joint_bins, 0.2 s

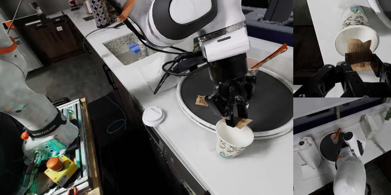R joints 3 15 -33 -119 -25 145 76, 533 -360 160, 3 -45 -89, 100 8 -1, 40. Camera 282 -495 476, 19 71 -68, 91 -39 -16

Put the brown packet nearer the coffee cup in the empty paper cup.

130 129 125 126 121 131 135 113
